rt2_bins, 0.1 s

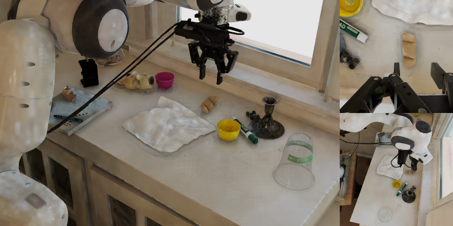R 660 -145 97, -1 1 -100, 16 99 1, 50. Camera -409 -484 696, 77 33 -54, 40 -92 0

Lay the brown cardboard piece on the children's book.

0 128 128 125 127 128 129 111
